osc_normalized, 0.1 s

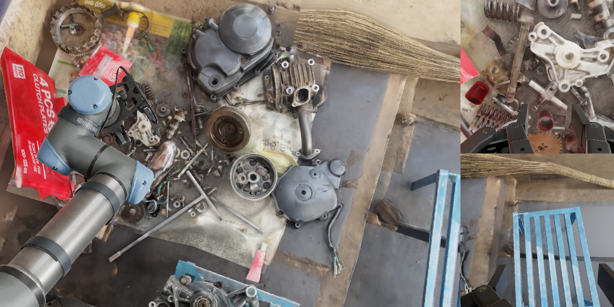R 370 -459 446, 50 1 -87, 2 -100 -1, 88. L 485 415 74, 0 0 -100, -67 -75 0, 45. Camera 265 75 1532, 16 4 -99, 27 -96 0

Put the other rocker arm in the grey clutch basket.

[0.000, 0.000, 0.000, 0.000, 0.000, 0.000, -1.00, -0.004, 0.000, -0.066, 0.000, 0.001, 0.005, -0.05]
